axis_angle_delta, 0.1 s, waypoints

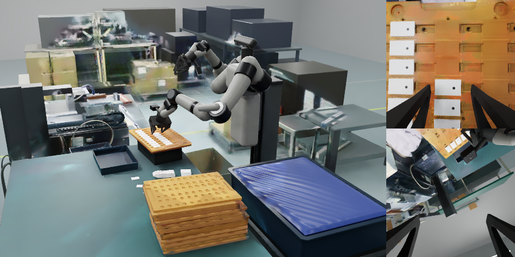R 278 -253 404, 76 3 -65, 31 86 40, 89. L 426 -131 119, 12 -47 -87, -99 -15 -6, 52. Camera 923 1758 846, -33 -88 -34, -94 35 0

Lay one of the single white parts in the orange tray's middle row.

left position: 0.7 1.3 1.5; rotation: -0.40 -0.90 -0.18 1.2; gripper: 5.0
